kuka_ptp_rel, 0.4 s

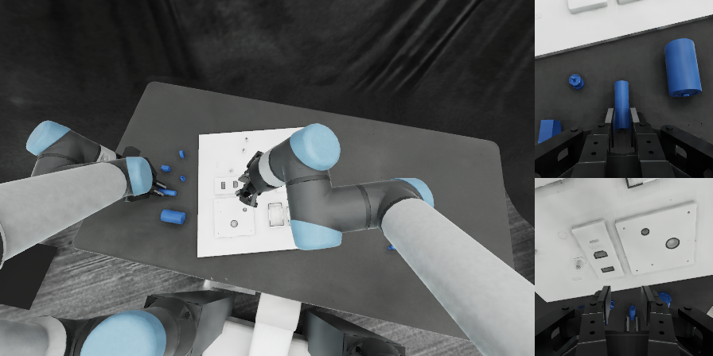R joints -163 -85 129 -144 -62 110, 359 127 136, 0 50 -87, -100 0 0, 30. L joints -162 -77 135 -138 -118 110, 342 382 32, 1 -49 -87, -100 -1 0, 14. Camera 143 26 758, 37 7 -93, 18 -98 0

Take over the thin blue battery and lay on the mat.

R: GRIP(30.5)
L: PTP_REL {A1 -0.02, A2 0.59, A3 0.12, A4 -0.72, A5 0.00, A6 -0.02}
L: GRIP(0.0)
